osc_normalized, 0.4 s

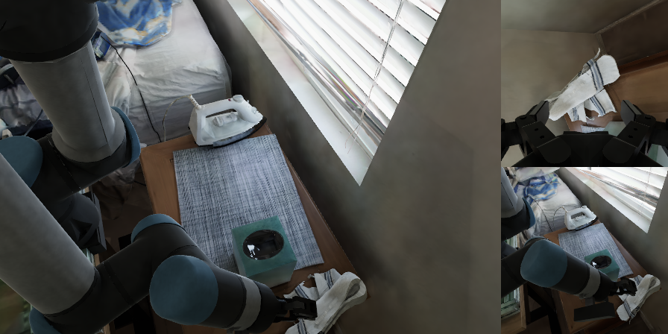R 369 -351 142, 54 -13 -83, -76 36 -55, 85. Camera 247 -465 788, 23 56 -79, 92 -38 0

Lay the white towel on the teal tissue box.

[-0.221, 0.141, 0.006, -0.256, 0.063, 0.498, -0.75]
